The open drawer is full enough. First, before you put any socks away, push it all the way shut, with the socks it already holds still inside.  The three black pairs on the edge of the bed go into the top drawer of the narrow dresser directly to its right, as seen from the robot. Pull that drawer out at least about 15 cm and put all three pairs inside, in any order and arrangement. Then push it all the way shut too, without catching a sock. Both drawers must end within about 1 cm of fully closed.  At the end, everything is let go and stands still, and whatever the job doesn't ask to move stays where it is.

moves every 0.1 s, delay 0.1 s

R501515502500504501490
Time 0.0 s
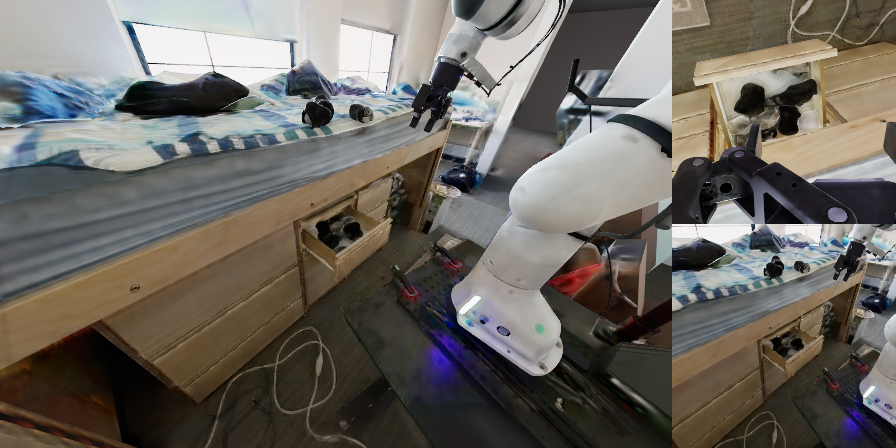C536 R562538421473596496424476440088e612455309

R501529505500508503490
R502542508500512504492
R502536507500510504500
R503537507499511504489
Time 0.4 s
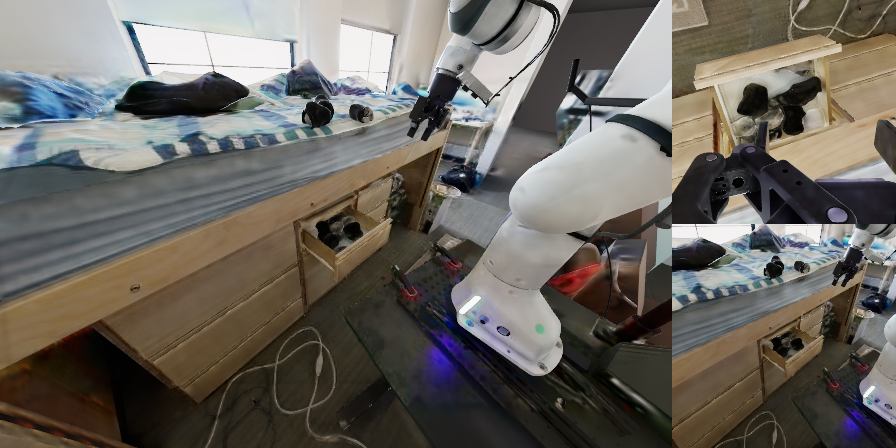C536 R562548422471596497420474446077e612455311

R502538509500512505489
R503543510500514506491
R503534508500512505500
R503536508500512504490
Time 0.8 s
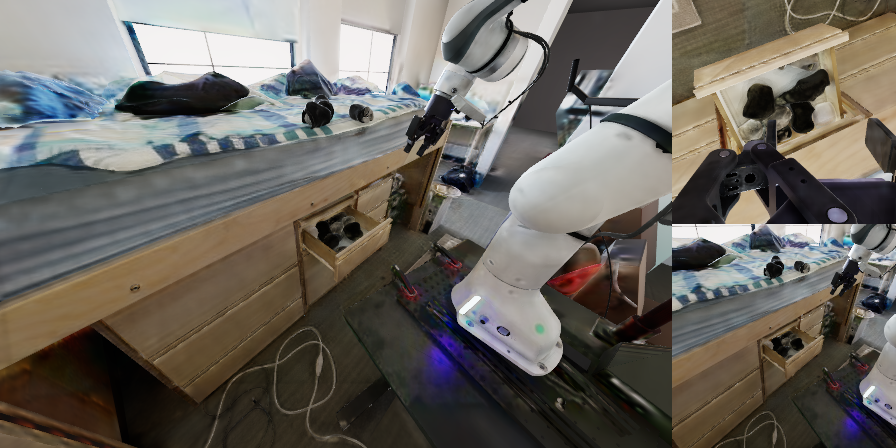C536 R563559424466594500416470455066e610454315

R502537509501512505490
R502543510501513505492
R502535508500510504500
R502537508500509504490
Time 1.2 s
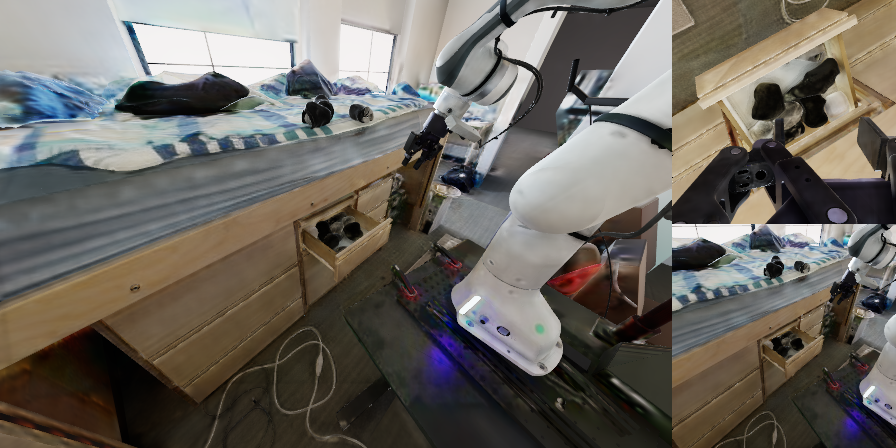C536 R564570425463593504412466466056e608453321

R501538510501510504490
R502544512501512505490
R503536509501509503500
R505539510501509502490
